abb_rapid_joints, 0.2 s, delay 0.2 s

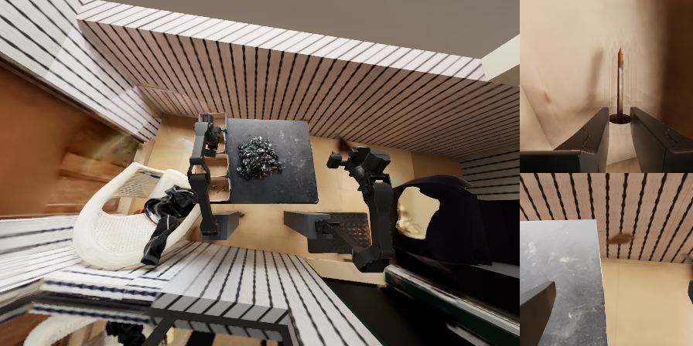R joints -1 69 74 -43 0 0, 353 -318 291, 78 -2 -63, -3 -100 0, 86. L joints 2 142 125 -70 0 -78, 495 330 26, 6 0 -100, 98 -16 6, 11. Camera 117 91 904, 23 -4 -97, 0 -100 4
T_ROB_R: MoveAbsJ [-1.2,69.3,73.8,-43.4,0.3,0.2], vmax, fine, tool0;
T_ROB_R: g_MoveTo 85.9;
T_ROB_L: MoveAbsJ [2.3,142.0,125.3,-69.7,0.1,-78.1], vmax, fine, tool0;
T_ROB_L: g_MoveTo 11.3;

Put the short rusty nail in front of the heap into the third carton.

T_ROB_L: MoveAbsJ [2.3,142.2,124.9,-68.7,-0.1,-78.1], vmax, fine, tool0;
T_ROB_L: g_MoveTo 0.0;
